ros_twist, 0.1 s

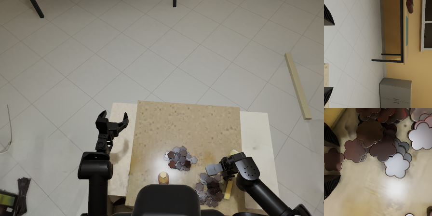R 315 -313 9, 0 0 -100, 97 23 0, 48. L 585 231 241, 96 -15 -25, -15 -99 1, 94. Camera 35 -4 1244, 49 1 -87, -3 -100 -2

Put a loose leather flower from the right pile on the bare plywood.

right_twist: {linear: {x: 0.000, y: 0.000, z: 0.000}, angular: {x: 0.00, y: 0.00, z: 0.00}}
right_gripper: {position: 0.029}
left_twist: {linear: {x: 0.000, y: 0.000, z: 0.000}, angular: {x: 0.00, y: 0.00, z: 0.00}}
left_gripper: {position: 0.094}
